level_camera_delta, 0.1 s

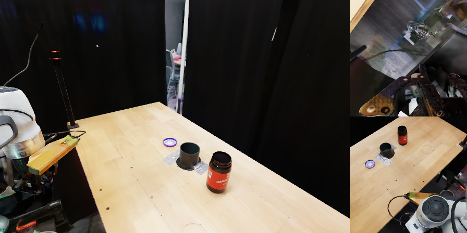R -405 485 393, 0 100 1, -23 1 -97, 18. Camera 487, 2 46 89, 100 -4 0

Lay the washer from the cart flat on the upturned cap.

R498498497499499500483
